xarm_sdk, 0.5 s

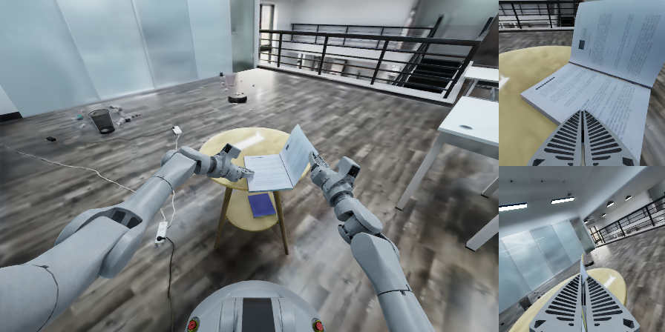R 543 -217 164, 99 11 1, 10 -89 -45, 3. L 594 17 28, 54 -63 -57, -76 -64 -1, 0. Base. Camera -112 26 584, 81 0 -59, 1 -100 0
right.set_servo_cartesian([542.7, -216.5, 163.7, -89.4, -63.0, -84.2])
right.set_gripper_position(20)
left.set_servo_cartesian([594.1, 17.4, 28.2, -178.8, -55.4, -50.9])
left.set_gripper_position(1)
base.move(0.0, 0.0, 0.0)

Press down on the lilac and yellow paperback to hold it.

right.set_servo_cartesian([545.5, -243.1, 149.9, -89.5, -52.4, -84.0])
right.set_gripper_position(4)
left.set_servo_cartesian([592.5, 19.5, 23.3, -179.4, -54.9, -50.2])
left.set_gripper_position(3)
base.move(-0.1, -0.1, 0.0)
